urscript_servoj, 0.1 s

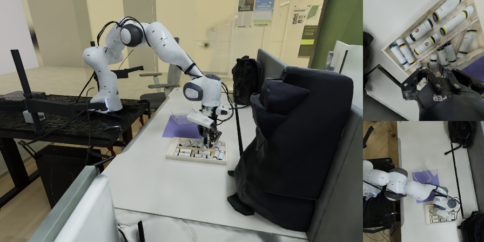R joints -25 54 4 -86 -3 140 -75, 651 -260 29, -1 0 -100, -81 59 1, 29. Camera 682 -1194 570, -16 90 -41, 98 18 0
servoj([-0.4287, 0.9386, 0.0631, -1.5004, -0.0471, 2.4347, -1.3105])
rq_move(166)

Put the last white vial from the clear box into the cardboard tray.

servoj([-0.4284, 0.9302, 0.0628, -1.5051, -0.0467, 2.4297, -1.3086])
rq_move(140)
